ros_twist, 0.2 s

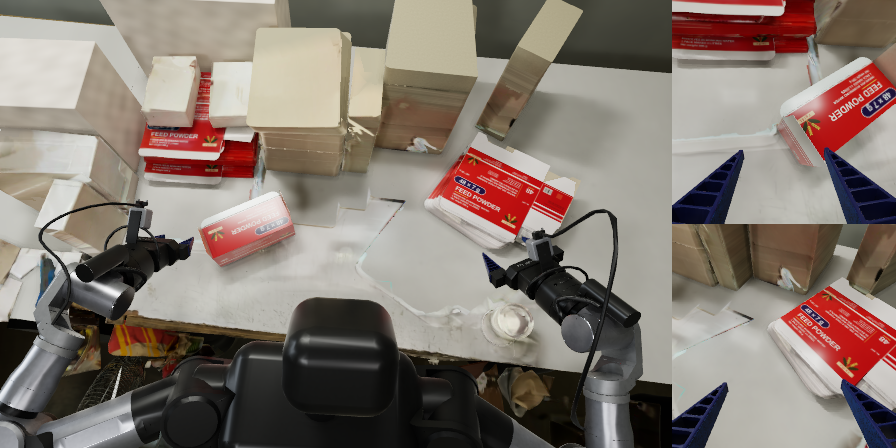R 346 -402 234, 75 34 -57, 42 -91 1, 103. L 338 378 199, 65 -17 -74, -8 -99 15, 76. Camera 44 -12 1175, 34 1 -94, 5 -100 1

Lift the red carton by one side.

right_twist: {linear: {x: 0.000, y: 0.000, z: 0.000}, angular: {x: 0.00, y: 0.00, z: 0.00}}
right_gripper: {position: 0.103}
left_twist: {linear: {x: -0.004, y: -0.080, z: -0.041}, angular: {x: 0.05, y: 0.86, z: 0.79}}
left_gripper: {position: 0.061}
